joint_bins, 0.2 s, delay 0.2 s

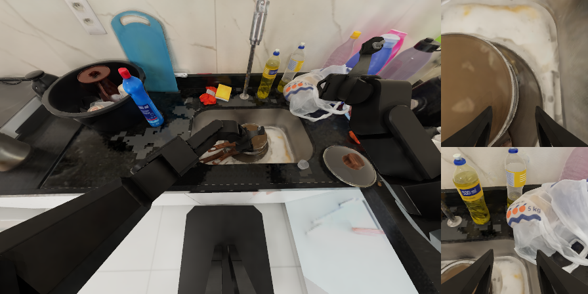R joints -21 45 20 -117 -36 -37 58, 597 -333 223, 89 -7 -46, -8 -100 -1, 44. L joints 36 -3 -52 64 26 -44 -48, 519 -122 -46, 3 -61 -79, -100 -4 0, 45. Torso joints 23. Base. Camera 217 23 479, 50 0 -87, -1 -100 -1

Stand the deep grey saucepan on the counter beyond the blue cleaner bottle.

128 128 128 128 128 128 128 116 128 128 128 127 128 128 128 116 128 128 128 128
